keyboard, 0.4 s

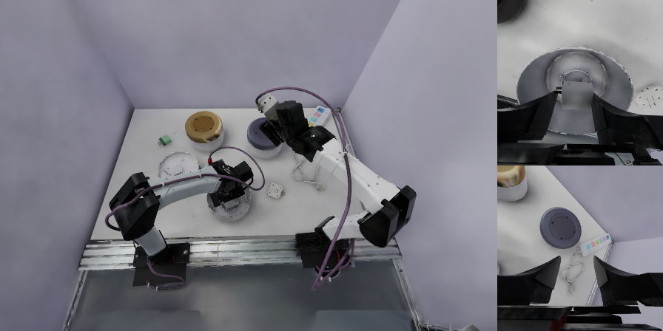R 129 584 512, -17 51 84, 71 -52 47, 71. L -73 798 317, -14 94 31, 90 -1 43, 71. Camera 857, 1 86 51, 100 -2 0

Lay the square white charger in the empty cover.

R> x1 L> z14
